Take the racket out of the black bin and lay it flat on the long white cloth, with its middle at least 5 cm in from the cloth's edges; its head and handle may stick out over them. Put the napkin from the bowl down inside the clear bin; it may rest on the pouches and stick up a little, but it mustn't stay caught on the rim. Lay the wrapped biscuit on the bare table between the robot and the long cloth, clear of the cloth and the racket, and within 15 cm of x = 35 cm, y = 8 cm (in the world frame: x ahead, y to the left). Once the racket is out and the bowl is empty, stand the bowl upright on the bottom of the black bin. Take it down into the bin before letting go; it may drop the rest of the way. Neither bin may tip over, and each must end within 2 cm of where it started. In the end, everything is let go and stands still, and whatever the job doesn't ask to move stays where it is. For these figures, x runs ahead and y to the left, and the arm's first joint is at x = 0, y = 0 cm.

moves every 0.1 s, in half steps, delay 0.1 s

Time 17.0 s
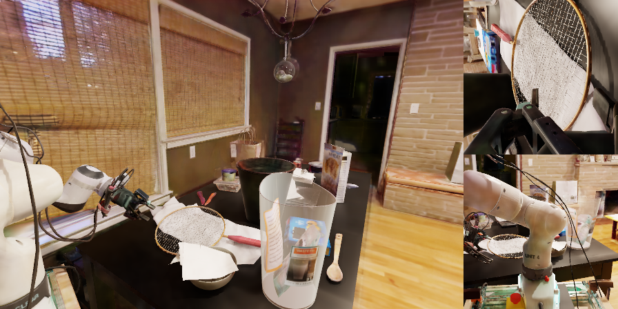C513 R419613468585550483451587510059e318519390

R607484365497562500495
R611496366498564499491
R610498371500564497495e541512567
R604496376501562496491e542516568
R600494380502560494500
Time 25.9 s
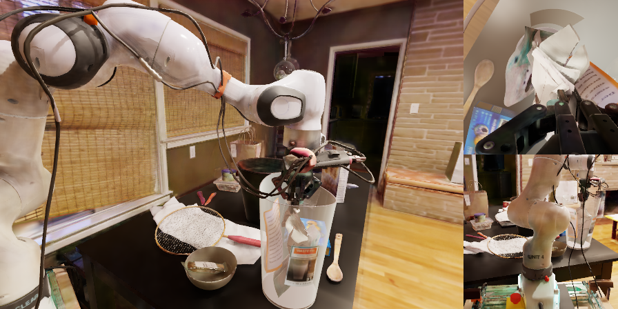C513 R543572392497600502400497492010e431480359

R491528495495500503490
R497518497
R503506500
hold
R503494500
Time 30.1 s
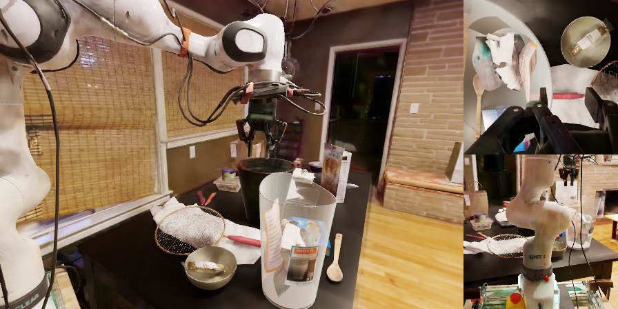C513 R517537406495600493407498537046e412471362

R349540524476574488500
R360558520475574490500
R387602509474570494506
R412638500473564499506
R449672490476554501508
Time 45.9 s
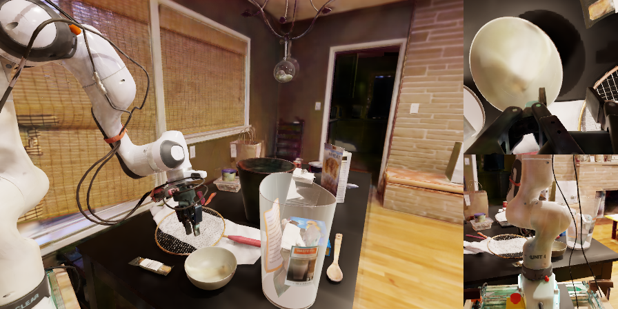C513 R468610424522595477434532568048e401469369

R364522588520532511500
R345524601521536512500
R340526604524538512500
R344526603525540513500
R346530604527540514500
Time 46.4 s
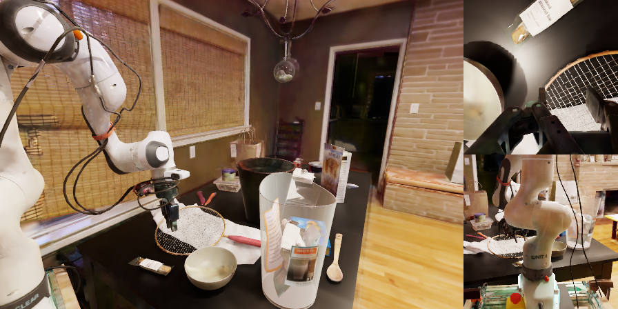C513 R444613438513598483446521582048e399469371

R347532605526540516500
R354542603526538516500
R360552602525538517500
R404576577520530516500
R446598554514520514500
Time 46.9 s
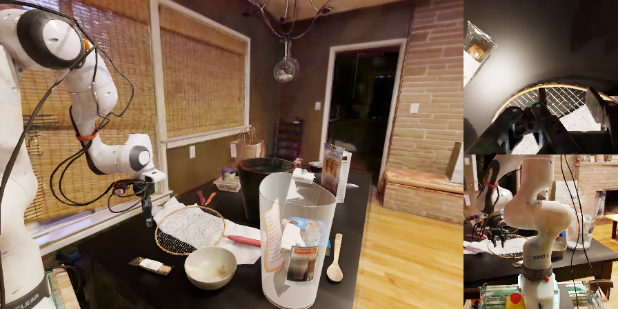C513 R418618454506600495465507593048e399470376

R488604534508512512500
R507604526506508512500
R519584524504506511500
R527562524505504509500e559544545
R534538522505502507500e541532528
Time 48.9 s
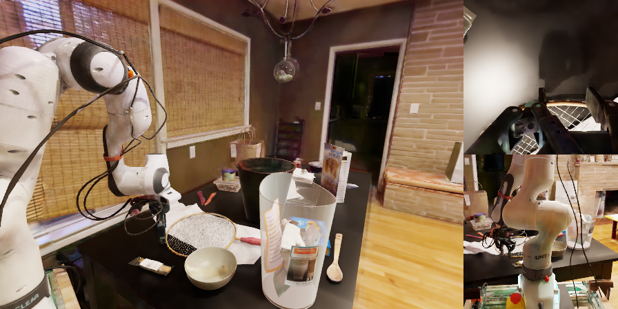C513 R432635454502600498472502596048e418480385

R498506509
hold
hold
R498496499
R498494496
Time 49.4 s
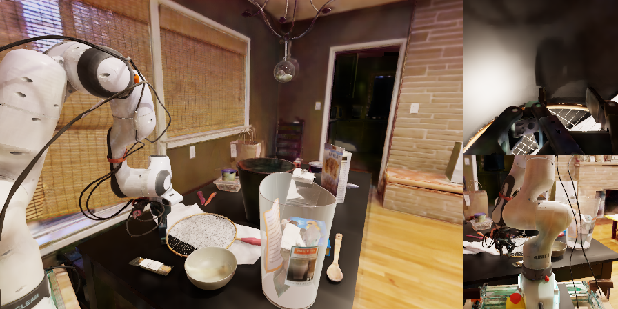C513 R432637456499600500471500596048e421481386

R498496496
R501496496
R501496496
R501496496
R501496496
R501496496
R501496496
R501496496
R499496494
R499498494
R499498494
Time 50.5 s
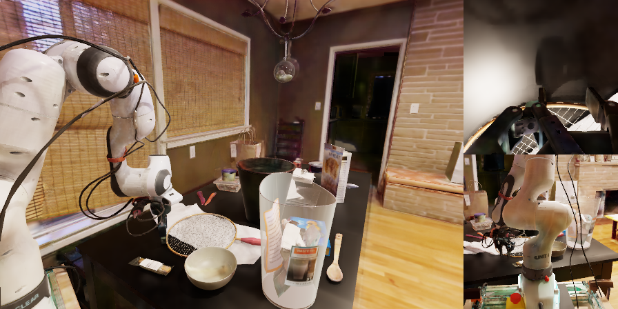C513 R432636456499600500472500596048e420481385

R498500496
hold
hold
hold
hold
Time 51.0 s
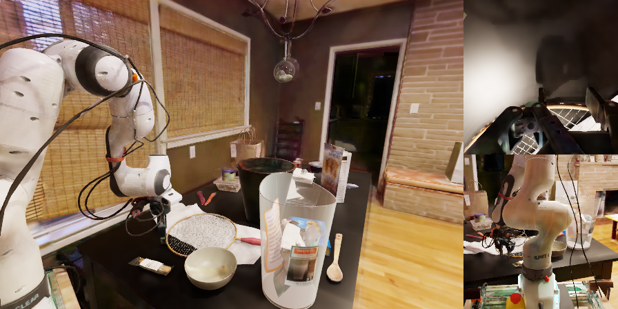C513 R432636455500600500472500596048e419480384

hold
R496456499
R490410497
R494370488497496497500
R503346474495494493500
R541362440487482487500
R572386414481470482500
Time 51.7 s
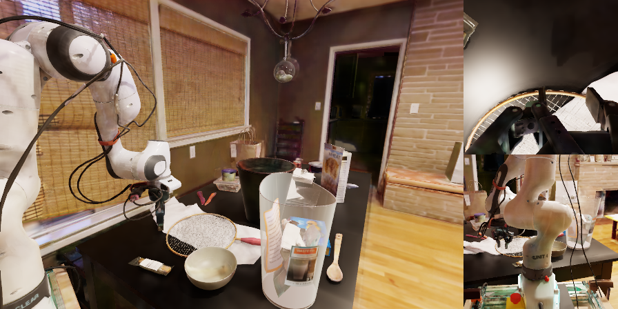C513 R431617456497600500470499595048e408473376

R606430395475462480500
R624462389474458481500
R631486390473456483500
R638500391471454484500
R635510398471454484500
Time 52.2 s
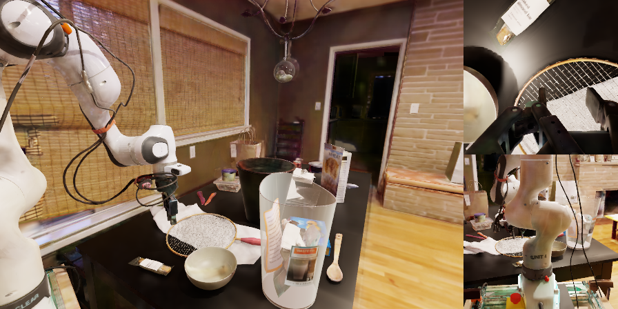C513 R449608439510599487450516585048e395468369

R631516406473456486500
R602546428479466491500
R574576450487478497500
R550592474494486501500
R536600493502494501500
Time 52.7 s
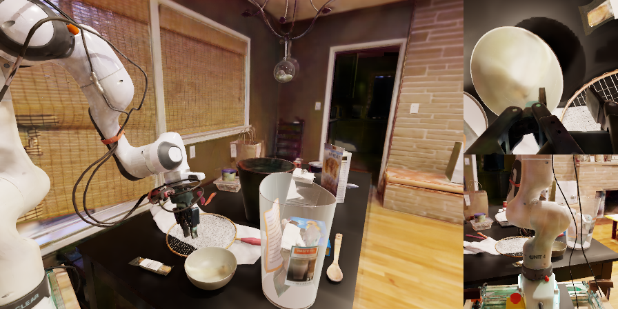C513 R468612420523594476435533568048e402469368

R531588507504498501492
R530576514506500502492
R525554520507502501495
R522536523506502499500
R518522525
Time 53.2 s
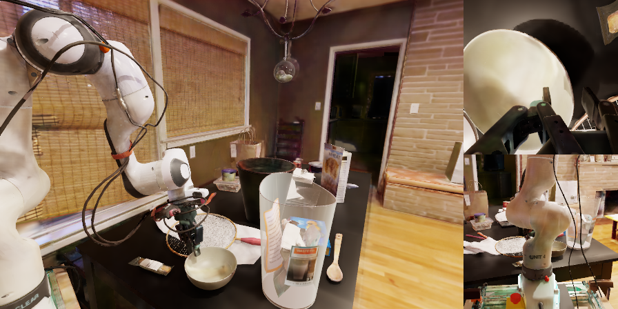C513 R470624417521594475433533567040e415473369

R518514525
R518512522
R516512521
R512514517
R507512513
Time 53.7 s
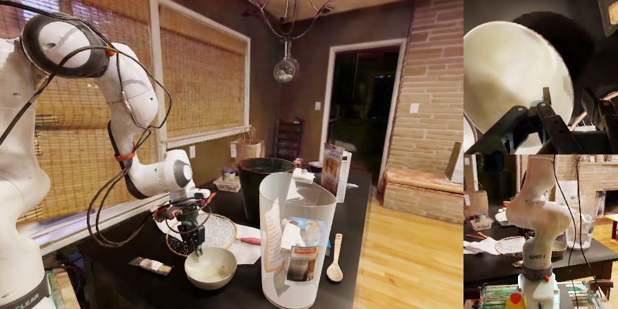C513 R472625418522594476434533567040e418474369

R504508508
R502504504
hold
R500496497
R500496497
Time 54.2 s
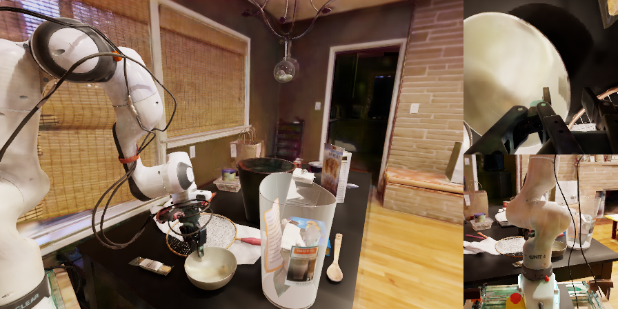C513 R473627420522595477434532568040e421476370

R500496497
R500496497
R500496497
R500496497
R500496497
R500496497
R500496497
R500496497
R500496497
R498496496
R498498496
R495498496
R495500496
R497500497
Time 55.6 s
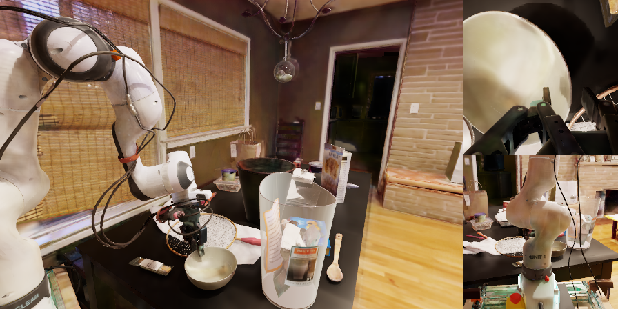C513 R473626420522595477434532568040e420475370

hold
hold
hold
hold
R500500500500500500460
R500500500500500500460
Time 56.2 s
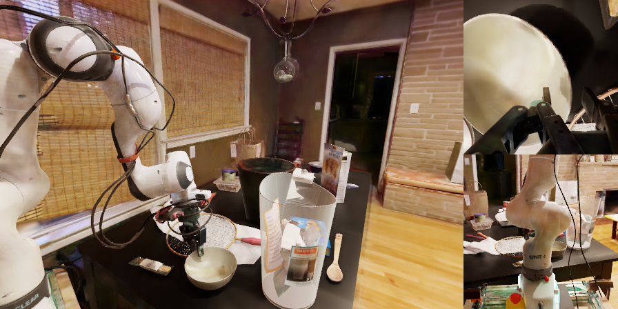C513 R473626420522595477434532568038e420475370

R500500500500500500463
R500500500500500500473
R500498500500500500482
R500498500500500500492
R500498500500500500495
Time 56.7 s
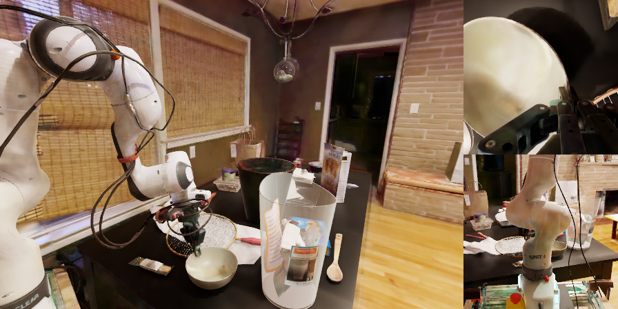C513 R473626420522595477434532568005e420475370

R500496500500500500495
R493460502500498500495
R483422505
R488378521500482500495
R493346533498466496495
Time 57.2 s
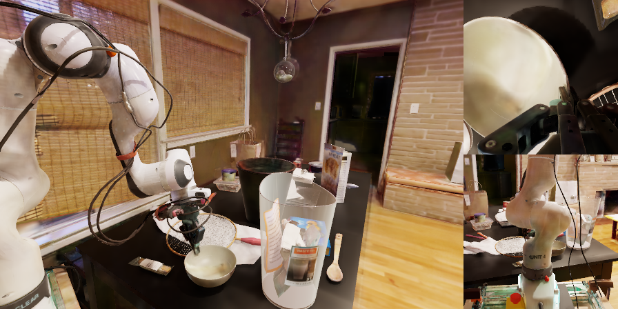C513 R471623421520595478433530568005e415474369

R506334541498450493495
R513334541494442492495
R514342543492438494495
R515348548493436496495
R514350555493434496495
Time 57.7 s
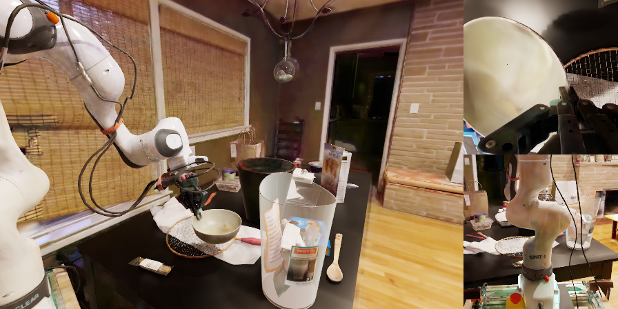C513 R473596432528595488416531544005e392467366

R518350564494434498495
R520350568494434501495
R521352569494434501495
R528358577495434503495
R535364583495432503495
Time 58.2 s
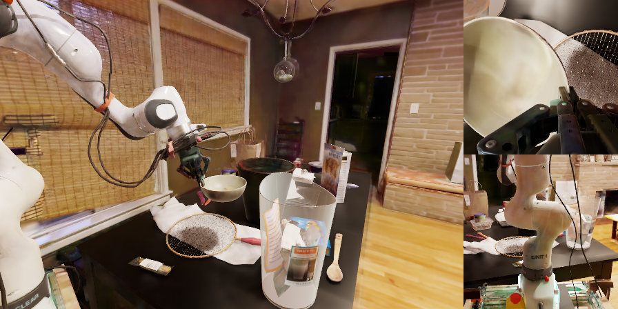C513 R476570443534594500406534506005e380466361

R554376595495432506495
R571388607495434506495
R595416621495438509495
R616442633497442510495
R634476640497450513495
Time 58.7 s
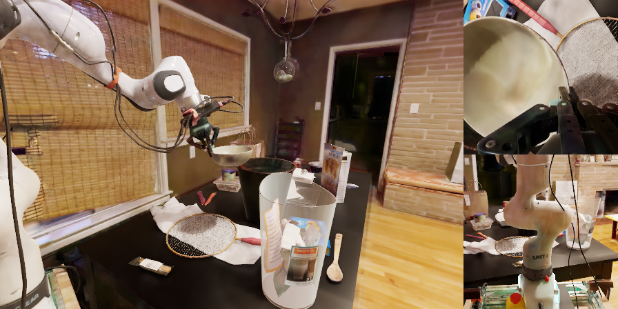C513 R484546458535593512413537467005e385466362

R647502640497456513495
R655518639496462512495
R662526637494466511495
R663532633495470509495
R664534631495472509495
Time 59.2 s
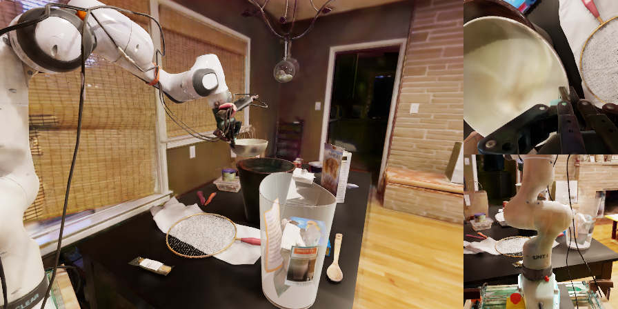C513 R508544481527595518424533443005e414476376

R651558618496476512495
R640578607496478512495
R618594583496486512495
R600598561497494510495
R579598536496500507495
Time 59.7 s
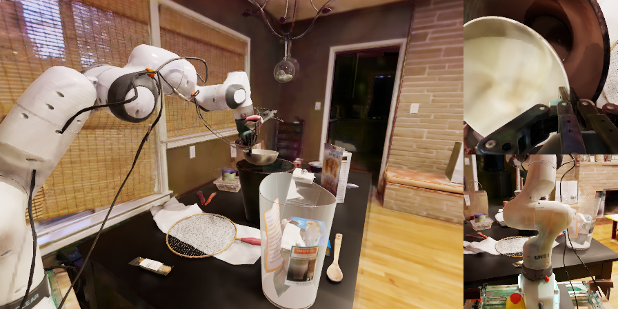C513 R523558496518597516431524432005e434495391

R555612514492500509495
R539618503492502509495
R530616498494502508495
R525606495495502506495
R525598495e514546514
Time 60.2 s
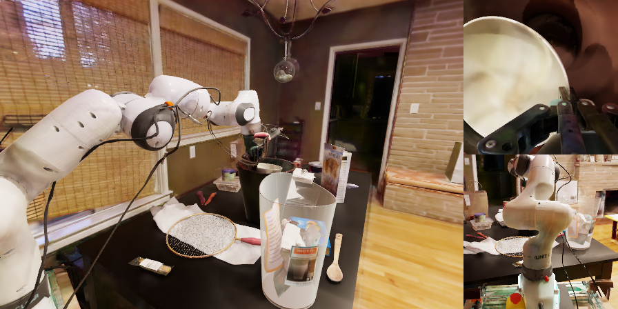C513 R528576500513598513431518430005e441511399

R527580496
R524568499
R517550501
R514534499
R513526497
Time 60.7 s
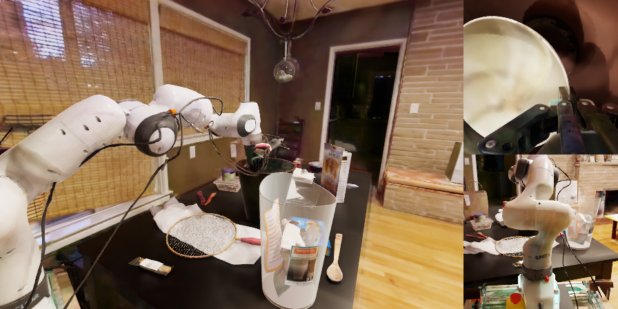C513 R529587499513599511431517430005e442515401

R513522497
R513522497
R511522496
R511522496
R510516498
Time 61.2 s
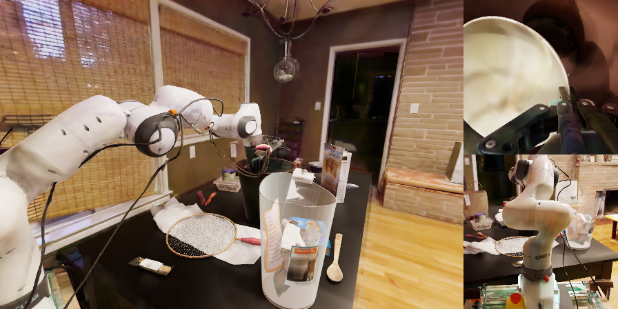C513 R530588499513599511430517430005e442516401

R506510499
R504502501
R503496503
R500494503
R500494503
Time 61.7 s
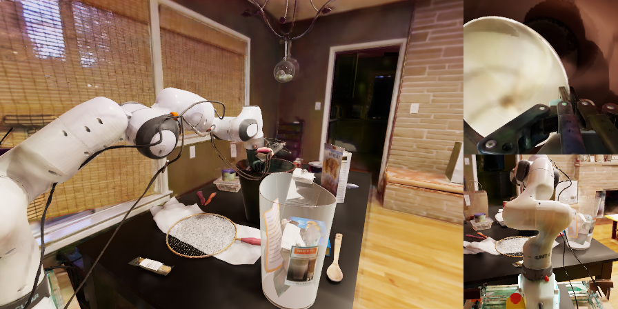C513 R531590499512599512430517431005e443517401

R499496502
R497498503
hold
hold
hold
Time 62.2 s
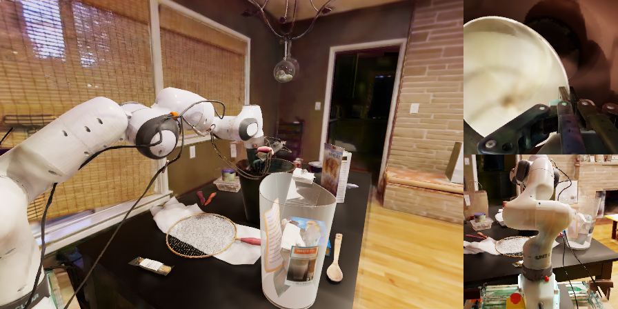C513 R531589499512598513430518431005e443517401

hold
hold
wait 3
R498500496498500499520
R498498496498500499520
R498498496498500499519
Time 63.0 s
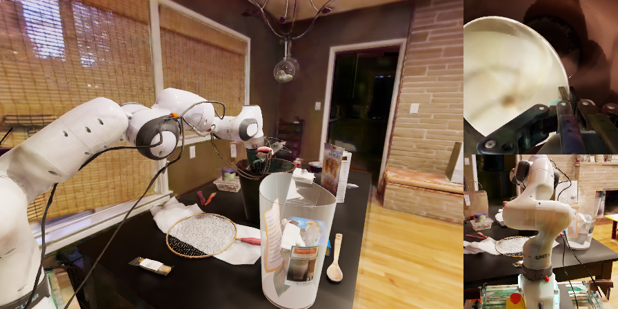C513 R531589500512598513430518431011e443517401

R498502493497500500509
R496506492
R496506492
R496464492500500497500
R498422493502500494500
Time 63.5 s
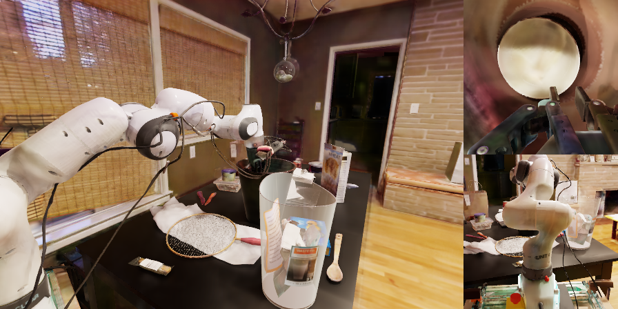C513 R531588500513598513430518431025e443516401

R492382488505500494507
R485360480506500492507
R469360465506500492519
R455370453505498494514
R445380445505500494525
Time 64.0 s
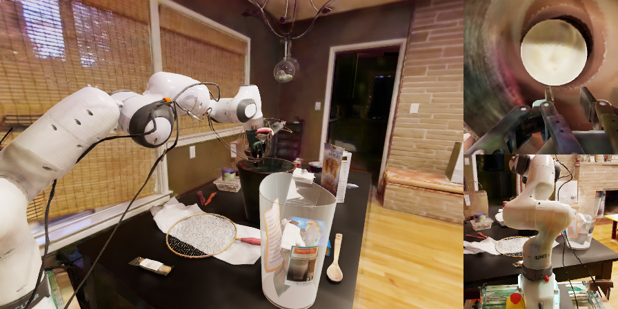C513 R532566500518596519431527432039e440507397

R440386441506500492516
R452426451502500494514
R465468461501500496506
R477502474
R484522485
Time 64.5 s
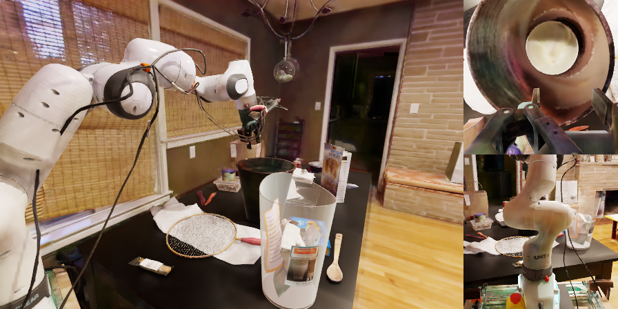C513 R526546494522595521433531432060e433492389

R490524490
R494516492
R492510491
R491508492
R491508495
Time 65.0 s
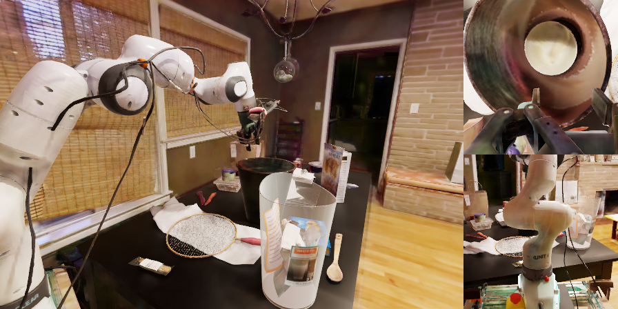C513 R525548493522595522433532433060e432490387

R494508498
R497506500
hold
R504500501
R504498501
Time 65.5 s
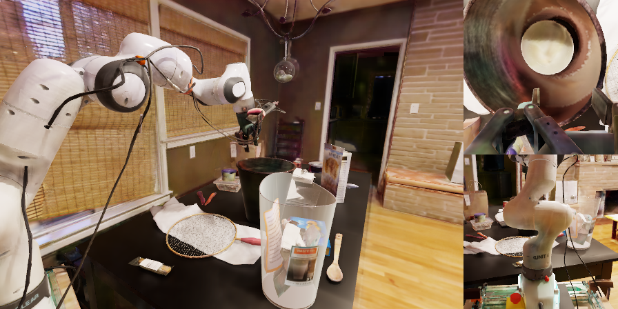C513 R523549492522595522433531432060e431488386

R504498501
R503498503
R503498503
R502498504
R502498504
R502498504
R502498504
R502498504
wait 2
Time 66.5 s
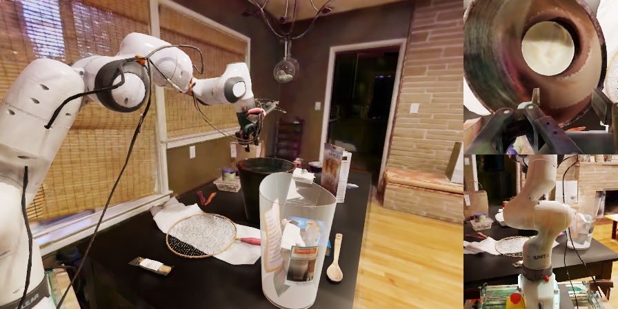C513 R524548492522595522433531433060e431489386

hold
R500504503
R500504503
hold
hold
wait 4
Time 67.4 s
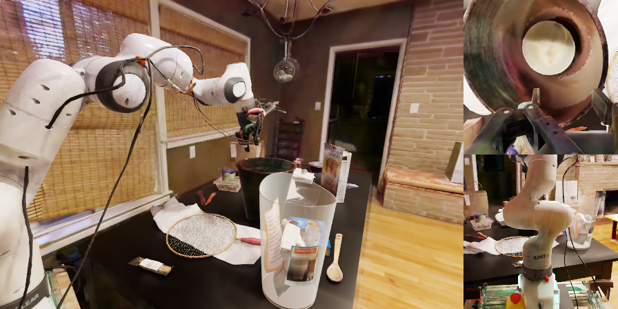C513 R524549492522595522433531433060e431489387

hold
hold
hold
hold
hold
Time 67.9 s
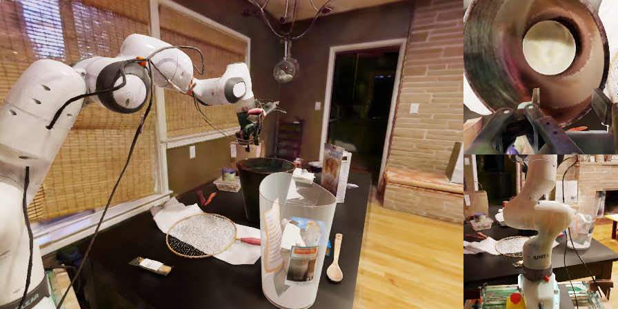C513 R524549493522595522433531433060e431489387

hold
hold
hold
hold
hold
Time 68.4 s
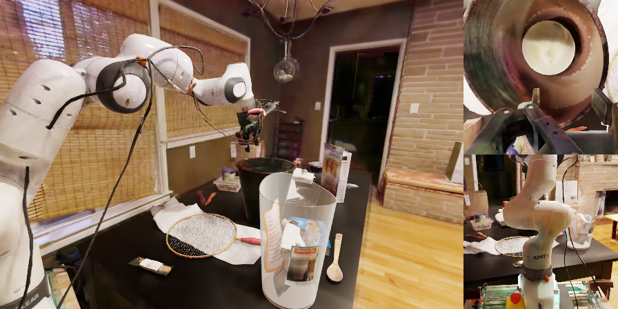C513 R524549492522595522433531433060e431489387

hold
hold
hold
hold
hold
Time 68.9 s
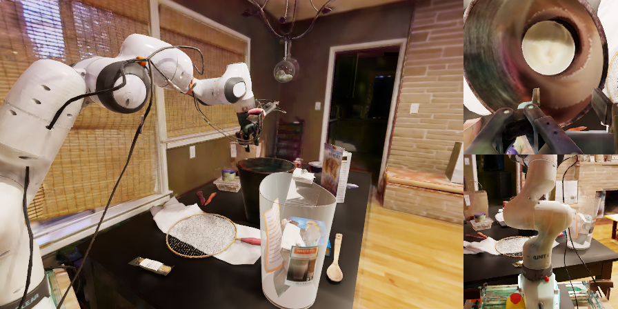C513 R524549492522595522433531433060e431489387

done
